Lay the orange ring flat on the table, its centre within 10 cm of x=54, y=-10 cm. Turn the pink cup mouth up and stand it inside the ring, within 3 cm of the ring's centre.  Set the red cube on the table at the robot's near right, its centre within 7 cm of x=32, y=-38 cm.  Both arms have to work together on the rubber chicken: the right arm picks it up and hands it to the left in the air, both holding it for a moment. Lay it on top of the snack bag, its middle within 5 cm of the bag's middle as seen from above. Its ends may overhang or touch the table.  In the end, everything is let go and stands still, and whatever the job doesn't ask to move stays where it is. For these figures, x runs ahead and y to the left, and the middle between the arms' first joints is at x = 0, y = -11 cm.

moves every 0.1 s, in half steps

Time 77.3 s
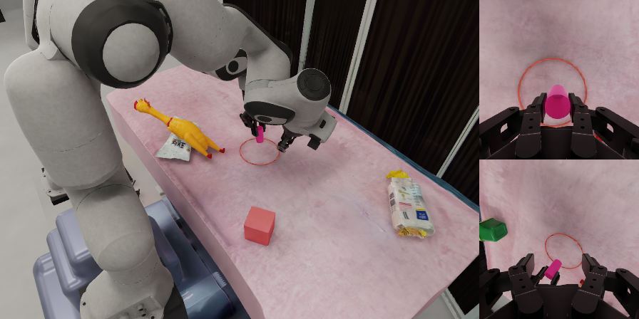C545 R535666435500587549445541427062e453548355 L515690471512598483431496428028e417560455

R504514491459534510500 L511534515543486532490
R506514492462532510500 L512542511530488523490
R508514496465528508500 L512548511517490514490
R508510503473524508500 L511550512510494507490
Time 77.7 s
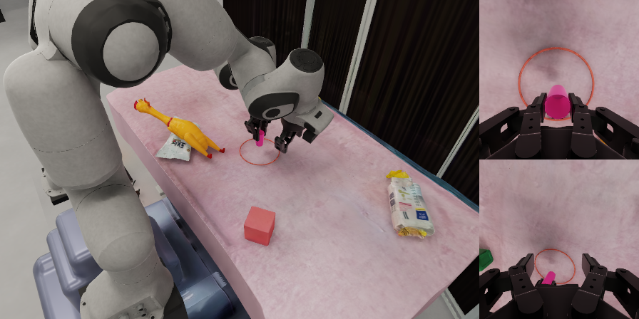C545 R536668432504595530433525430062e453548355 L515696471501600498434499425028e423563451

R506510509480518508500 L507540515505494503490
R506512509482516509500 L508534510504496501490
R507516507480516511500 L511526505
R507518507480514511500 L513522502
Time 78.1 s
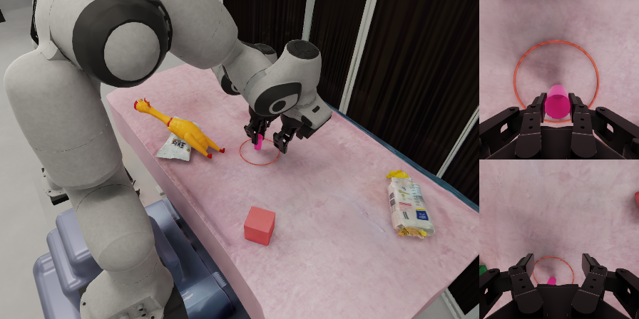C545 R536668430505598521427518434062e453548355 L514701473498600499434498425028e426566450

R509520508480514511500 L515522503
R509520511483512510500 L516520501
R510522510476516510500 L514516500
R513522506469522513500 L514510500
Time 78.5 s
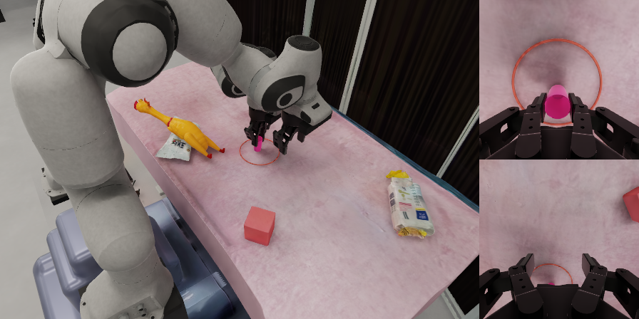C545 R536669429504599511422510438062e455548356 L514703473498600499434498425028e427567450

R513522506470520511500 L514506500
R514518512480514508500 L516504499
R513518514488508506500 L516504499
R511516512494504505500 L511504498
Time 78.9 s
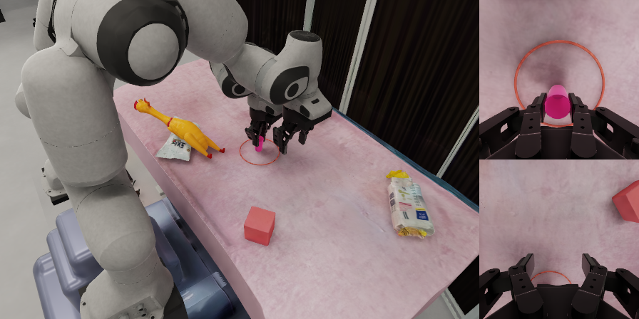C545 R537669429502600502418503443062e458549358 L516703473499600500434499425028e427567450

R509514508494502505500 L507504497
R509512508494502505500 L504502498
R508512510497502505500
R505510511
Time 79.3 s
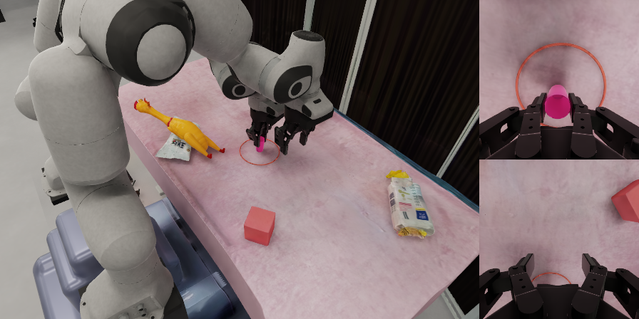C545 R538671429500600500417500444062e460550360 L516704473500600500435500424028e428568450

R503506507
hold
hold
R497496498
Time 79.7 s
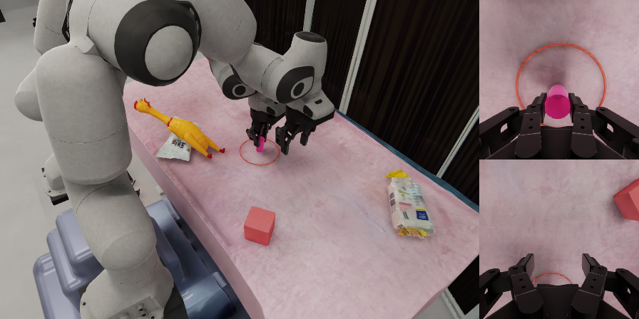C545 R538672430500600500417500444062e461551361 L516704473500600500435500424028e428568450

R497496498
R497496498
R497496498
R497496498
R497496498
R497496498
R497496498
R495498497
R495498497
R495500497
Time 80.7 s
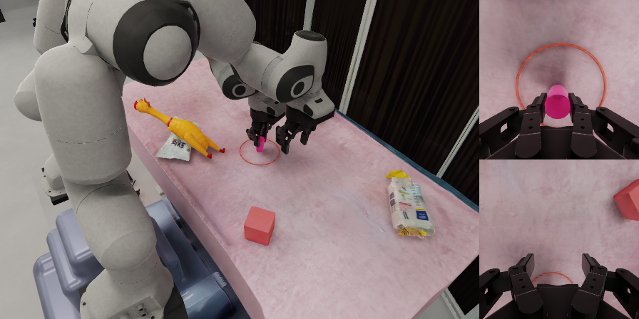C545 R538671430500600500417500444062e461551361 L516704473500600500435500424028e428568450

R495502497
R495502497
R497502498
hold
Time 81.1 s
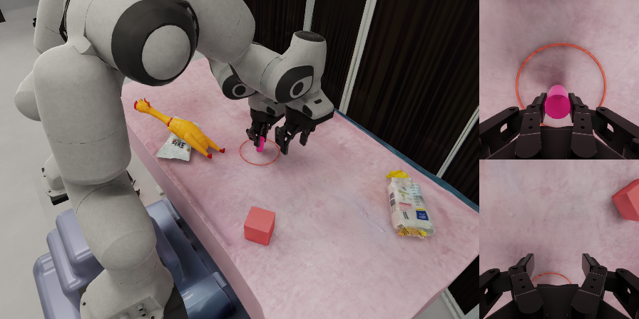C545 R538671430500600500417500444062e461551360 L516704473500600500435500424028e428568450

hold
hold
L500500500500500500530
L500500500500500500530
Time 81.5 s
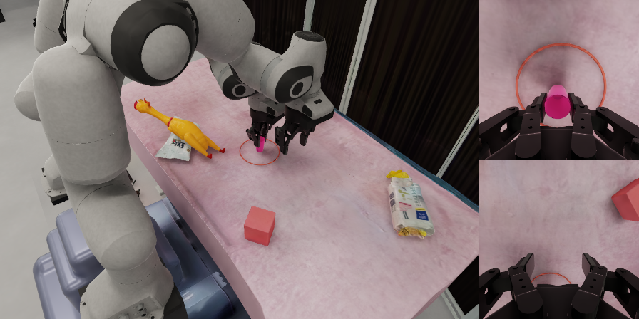C545 R538671430500600500417500444062e461550360 L516704473500600500435500424032e428568450

L500500500500500500530
L500500500500500500522
L503496499500500500514
L503494499500500500506
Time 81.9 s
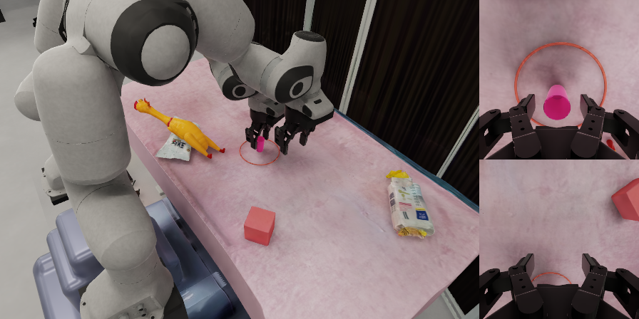C545 R538671430499600500417500444062e461550360 L516704473500600500435500424058e428568450

L501496498
L500496500
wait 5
L496472499
L496446499
L485406514
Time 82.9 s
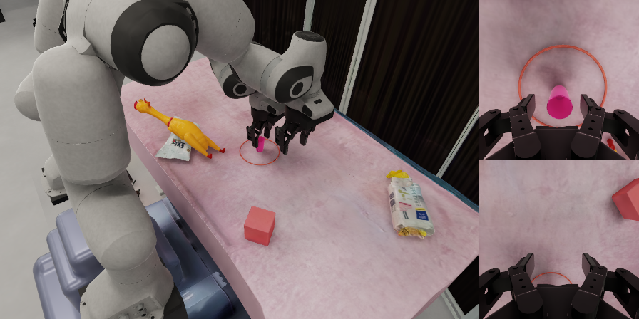C545 R538671430500600500417500444062e461550360 L517701473501600500435500424058e427567450

L472376529
L455384551
L437406566
L426436573
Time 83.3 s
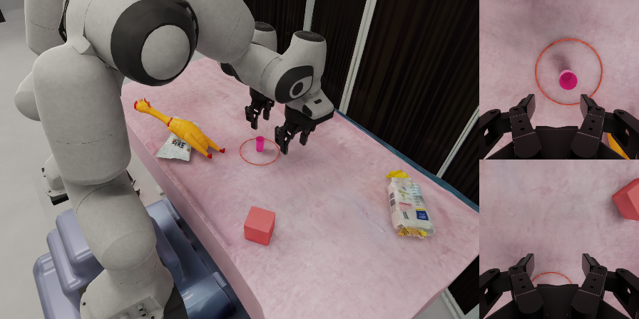C545 R538671430500600500417500444062e461550360 L515686480502600499436501423058e419560451

L432466555
L434472554
L432470555
L430464563
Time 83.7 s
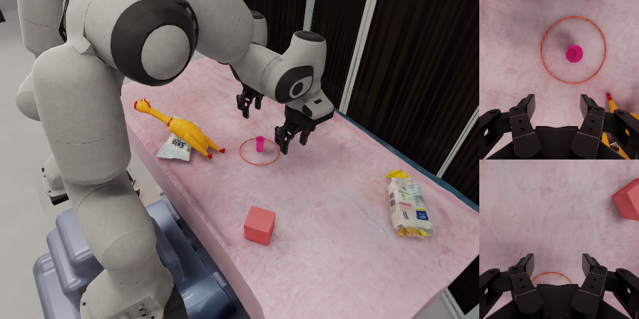C545 R538671430500600500417500444062e461550360 L508682489501600499436500423058e413557454

L440466551
L439464553
L440464548
L441468547
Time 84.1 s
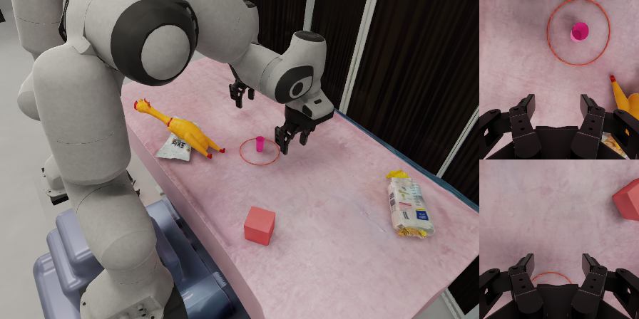C545 R538671430500600500417500444062e461550360 L503677498501600499436500423058e409555456

L443470543
L449474535
L456478528
L461482522
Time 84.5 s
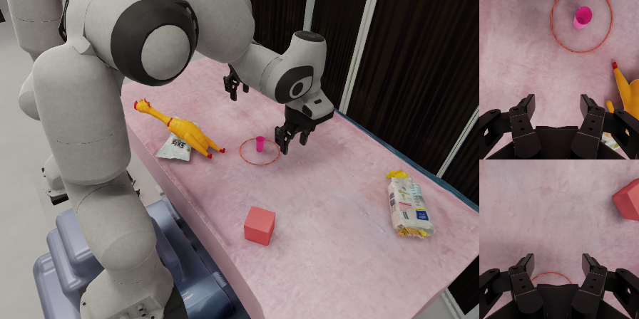C545 R538671430500600500417500444062e461550360 L498674504502600499436500423058e405553457

L463484518
L465486515
L467486516
L467486516
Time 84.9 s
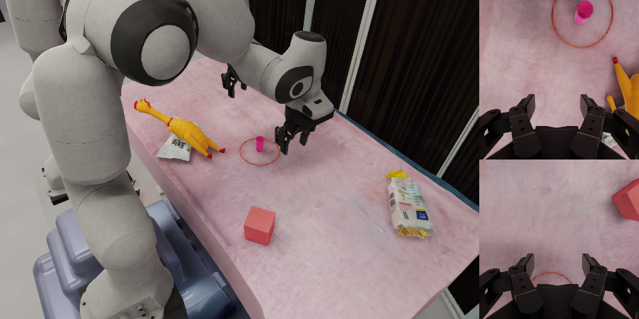C545 R538671430500600500417500444062e461550360 L497673506502600499436500423058e404553458

L467486516
L469488513
L471490507
L473492503
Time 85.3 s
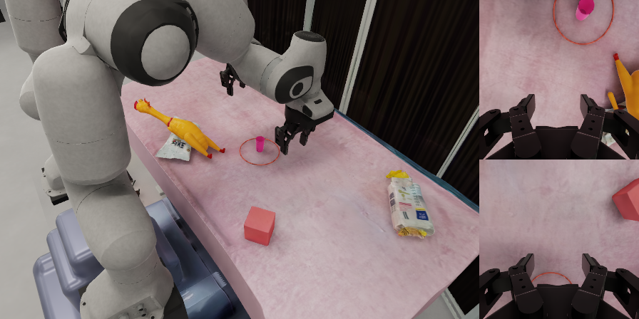C545 R538671430500600500417500444062e461550360 L496672508502600499436500423058e403552458

L474494502
L477494501
L477494501
L480494501
